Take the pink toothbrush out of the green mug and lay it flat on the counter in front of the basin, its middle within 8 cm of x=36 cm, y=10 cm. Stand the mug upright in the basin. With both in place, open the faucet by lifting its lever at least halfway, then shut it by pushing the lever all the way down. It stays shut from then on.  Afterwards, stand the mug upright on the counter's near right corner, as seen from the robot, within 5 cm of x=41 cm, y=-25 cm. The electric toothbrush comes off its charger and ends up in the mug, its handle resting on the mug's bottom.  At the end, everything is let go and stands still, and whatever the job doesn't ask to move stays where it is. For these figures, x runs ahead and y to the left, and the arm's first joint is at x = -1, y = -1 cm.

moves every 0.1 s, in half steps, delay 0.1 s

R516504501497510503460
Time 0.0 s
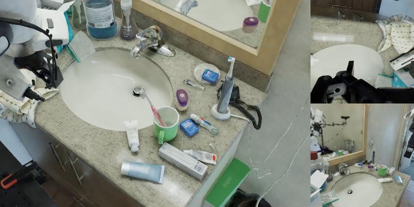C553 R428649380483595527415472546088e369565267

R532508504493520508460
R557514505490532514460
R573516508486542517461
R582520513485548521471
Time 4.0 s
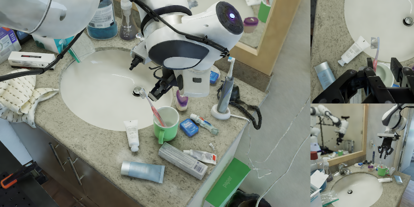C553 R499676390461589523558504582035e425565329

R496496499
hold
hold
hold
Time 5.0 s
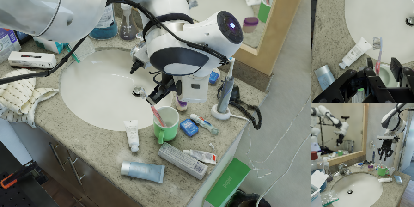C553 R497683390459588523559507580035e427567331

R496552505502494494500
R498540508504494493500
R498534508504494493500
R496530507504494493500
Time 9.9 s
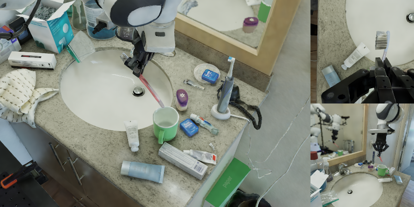C553 R486667400478597506557508582007e413559326

R506512487497504491493
R507510490499502491493
R509508492499502491493
R504504493500502494493
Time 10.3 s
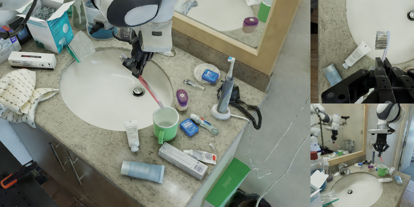C553 R487668399480598505557507582007e412559325

hold
R498496499
R498496499
hold
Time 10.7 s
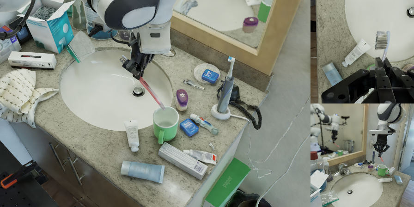C553 R487668398482598505558506581007e411559325

hold
hold
hold
hold
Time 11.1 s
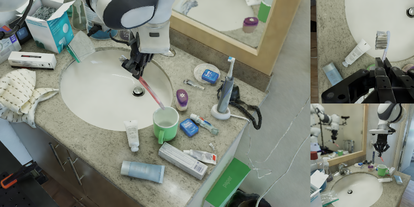C553 R486668398482598505558506581007e411558324

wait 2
R477518501495500494493
R452534500491500487493
R448534499491500487493
R432536498490500484493
R425534494489500482493
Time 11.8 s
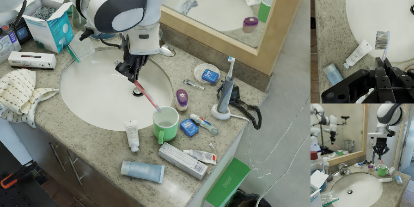C553 R481674399488599500558507581007e408558324

R418538489488502478493
R431528492493502483493
R428530490493502483493
R428530488491502483493
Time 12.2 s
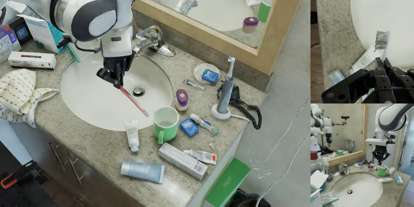C553 R471680398498600494559506581007e404556322

R422538489488502478493
R435528493491500483493
R433532492491500483493
R435532493491502481493
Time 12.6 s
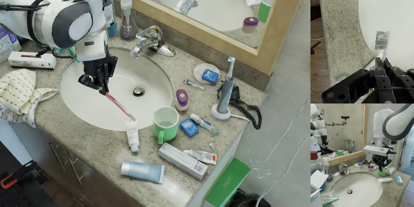C553 R460686397508599488559505581007e401556321

R430538491490502478493
R441528494493502483493
R437530493491502483493
R439534494489502480493
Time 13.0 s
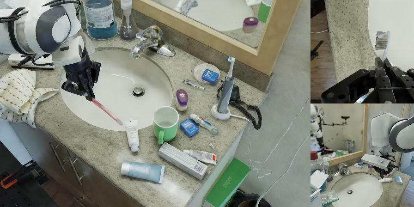C553 R450692396517597483560504580007e399555322

R430540495488502478493
R444534498490502484493
R444544498488502484493
R449550497486504483493
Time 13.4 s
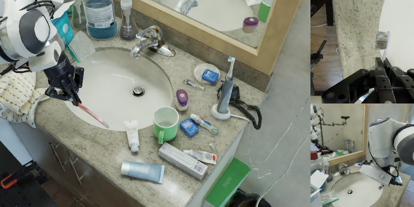C553 R440697396527594479560501580007e398556325

R444558498485504481493
R446566498485504481493
R456564499486504483493
R470558501488504486493
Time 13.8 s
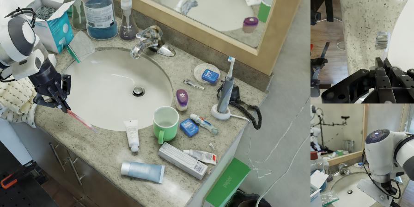C553 R430706394535590475560499580007e398558332

R486540504488504490493
R497532510490504491493
R501526511492502491493
R503524511492502491493
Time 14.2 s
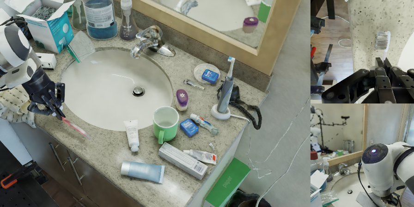C553 R427712394537589472560500580007e398561338

R501522511494502494493
R501520511494502494493
R501518511494502494493
R501518511494502494493
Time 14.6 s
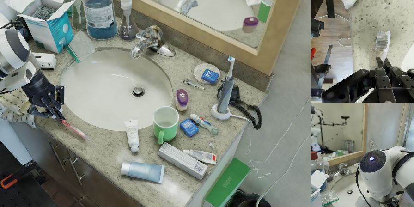C553 R426715394539588471561500580007e398563342

R501518511494502494493
R503514509494502494493
R505508510495502496493e495512524
R507504511495502496493e494510519
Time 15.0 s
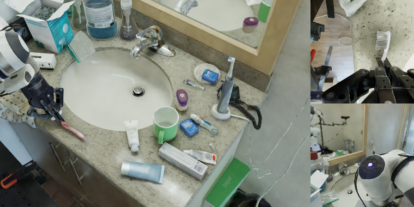C553 R425718394539587470560500580007e398564345

R510500509495502496493
R508500509
R508500507
R506502506
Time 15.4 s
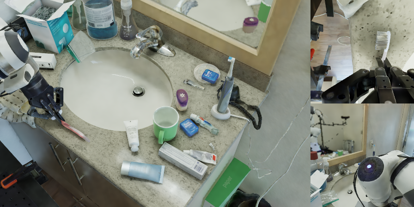C553 R426718394541586470560499580007e397564346

R503502503
hold
hold
hold
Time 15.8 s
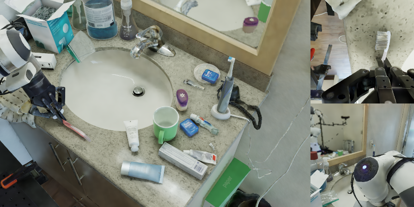C553 R426718395541586468562500579007e398565347

hold
hold
hold
hold
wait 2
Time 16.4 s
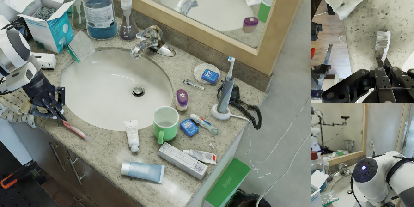C553 R426718395541586468561501579007e398565347

R500496500502500501533
R500496500502500501533
R500496500502500501531
R500496500502500501522
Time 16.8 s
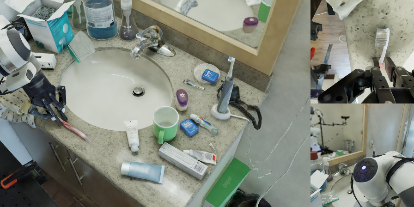C553 R426718395541586468561501579027e398565347

R498498499502500501512
hold
hold
R499500496
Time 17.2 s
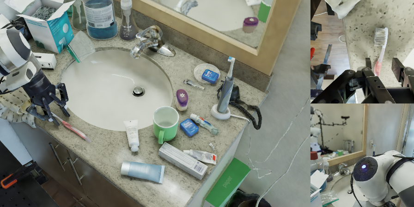C553 R426718395541586468561500579040e398565347

R499502496
hold
hold
hold
hold
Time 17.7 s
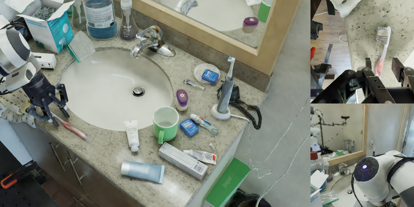C553 R426718395541586468561500579040e397565346

R506470502501494502500
R513440500501490504500
R538406493501480509500
R561382485502470513500
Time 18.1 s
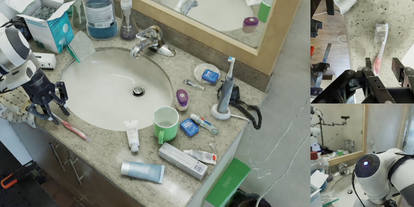C553 R427713396540587471557501582040e397562341

R581396475502466515500
R589420469501464517500
R576450469502468515500
R575474473501466517500
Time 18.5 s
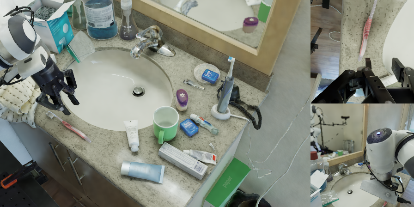C553 R440699393537590478543504590040e398557327

R580486478499464516500
R574490483500466513500
R581490483500466513500
R584488484500464515500
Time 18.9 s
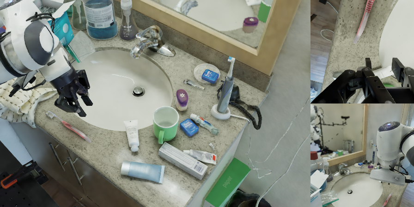C553 R451697390533593485526506596040e399555321

R576490486500466513500
R580488485500466515500
R584488484500464515500
R575490487500468513500
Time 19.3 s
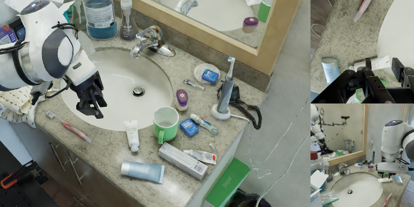C553 R462696388528596491511506599040e401555318

R583488488500468513500
R589488490500464515500
R581490494498468512500
R590492494498466512500
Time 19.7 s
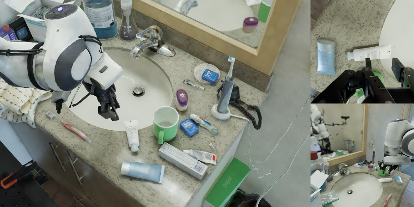C553 R474693384521598498491504600040e403555317

R594496493498464514500
R587502495496468513500
R594504493496466513500
R597506492493464515500
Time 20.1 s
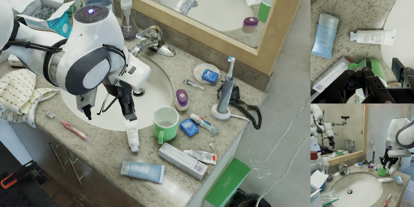C553 R485690382515599504475500597040e406556318

R588506493493468517500
R588506493491468516500
R583506496493470517500
R576508498493472517500
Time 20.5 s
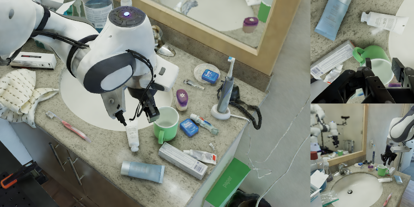C553 R497688380509599505460498592040e411558321

R565510501493474515500
R555512504494478513500
R544514507494482513500
R535516509495486511500
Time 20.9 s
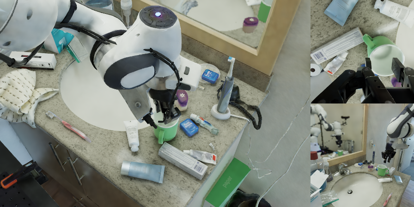C553 R506687378504600506450497587040e415560324

R529516509495488511500
R524516510495490509500
R522514509495490509500
R520514510495490511500
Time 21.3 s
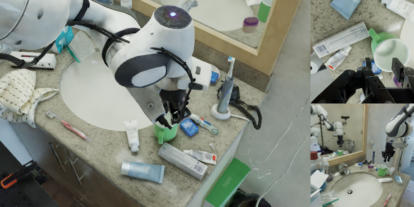C553 R510687377502600505446497584040e418561326

R518514510495492511500
R513516512495494509500
R509516513496496507500
R502518513498496508500
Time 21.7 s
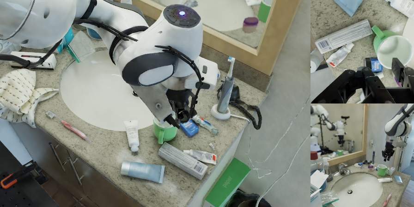C553 R512686377501600505444496583040e419562327

R500518513498498508500
R501516511496498507500
R501516511496498507500
R503514511496498505500
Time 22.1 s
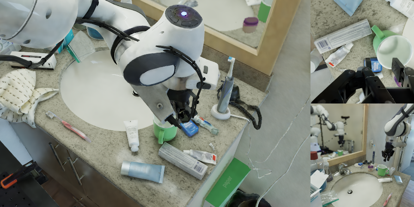C553 R512687378499600505443496582040e420563328

R504512507
R503508503
hold
hold
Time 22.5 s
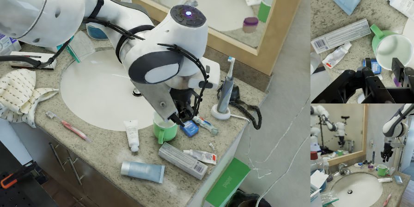C553 R512689379497600503443496582040e422564329

R496494499
R496494499
R496494499
R494496498
R494496498
R494496498
R494496498
R494496498
R494498498
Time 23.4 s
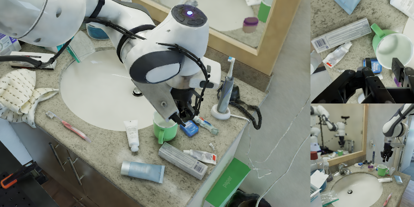C553 R513689379498600503443496582040e422564329

R494500498
R495502496
R496502499
hold
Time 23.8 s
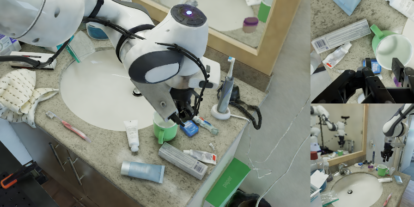C553 R512688378497600503443496582040e421564329

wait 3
R501526502
R501548502
R501562502
R508556502
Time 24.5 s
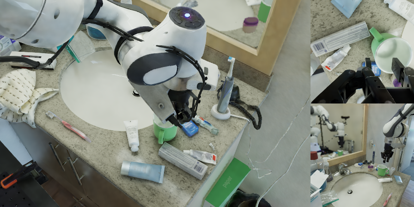C553 R510691378497600503443495582040e422564330

R511556504
R516550503
R518546503
R518542503
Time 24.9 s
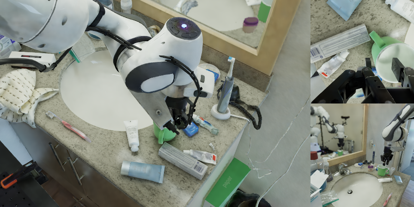C553 R510697378496600503443496582040e424566332

R516538503
R516536503
R516534503
R516534503
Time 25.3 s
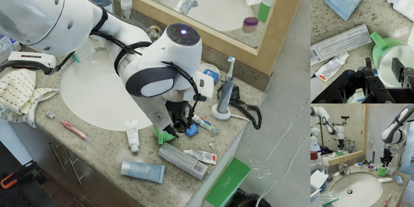C553 R510701378496600503443496582040e425567333

R516532503
R516526503
R516520503
R516516503
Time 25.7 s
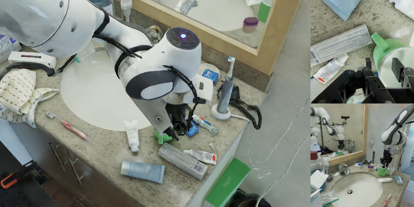C553 R510703378496600503443496582040e426568334

R516514503
R514514502
R510510503
R507506504
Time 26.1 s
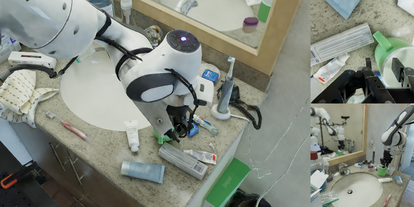C553 R511705378497600503443496582040e427569334

R507500504
R505498504
R504498501
R500498500
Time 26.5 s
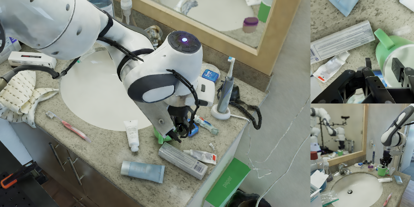C553 R512705379498600504443496582040e428569335

hold
R496500499
R496500499
R496500499
R496500499
R496500499
R496500499
hold
R496500499499500502460
R496500499499500502460
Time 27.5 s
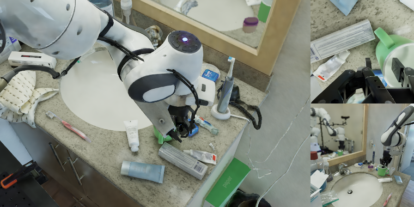C553 R512705379498600504443496582036e428569335

R498498499500500500464
R500498500500500500474
R500498500500500500484
R500498500500500500494
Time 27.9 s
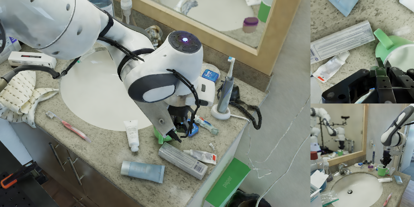C553 R512705379497600503443496582006e428569335

R500498500500500500494
R500498500500500500494
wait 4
R500474500
R500450500
R501416498
R499388496
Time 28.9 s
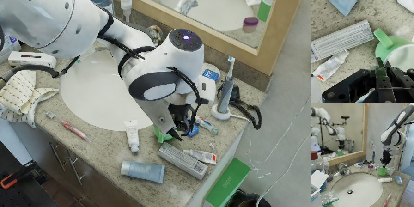C553 R512702380497600504442495582006e426568333

R499382491
R498388487
R498424485497506497494
R498460485497506497494
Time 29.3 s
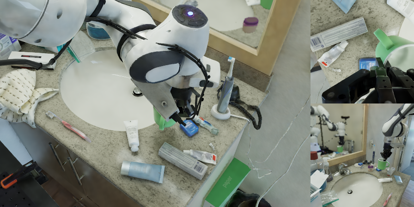C553 R512685380496600506441493581006e422564329

R500488487494506498494
R500502487494504498494
R500504487494504498494
R502504488494504498494
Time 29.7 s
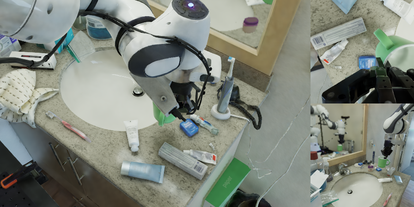C553 R511683380496600506441493581006e420562327

R501504490494504498494
R500502494
hold
hold
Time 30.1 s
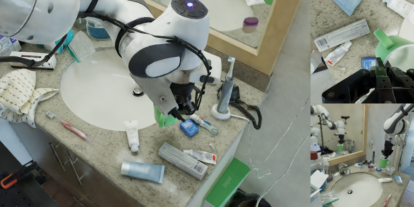C553 R512684378497600503443496582006e420562327

hold
hold
hold
hold
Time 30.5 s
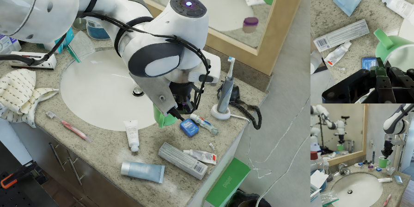C553 R512684379497600503443496582006e420562327

hold
R480502517500510500494
R460502536498520499494
R440504553498530499494
R428502564498534499494
R431498560499532498494
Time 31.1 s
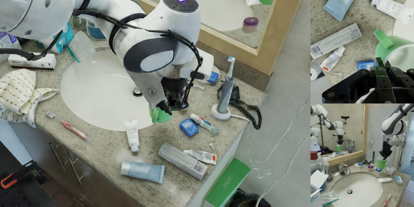C553 R505685385496600501454497589006e418562329

R432496559499534496494
R432494559501536496494
R437494556501534496494
R434500557501536496494
